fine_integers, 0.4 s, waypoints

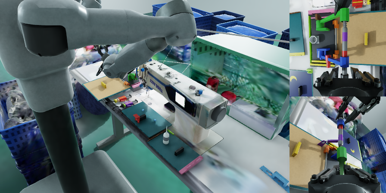R 419 163 150, 50 71 -50, 71 0 71, 12. L 398 311 179, 17 0 -99, -99 1 -17, 32. Camera -124 -763 711, 50 65 -58, 80 -61 0
41918,16254,15046,15692,22195,15702,1190,39801,31071,17898,-21260,21389,-1820,3236

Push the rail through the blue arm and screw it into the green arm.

41901,16248,15028,15664,22212,15693,478,39874,32221,17867,-21642,21936,-3121,3312
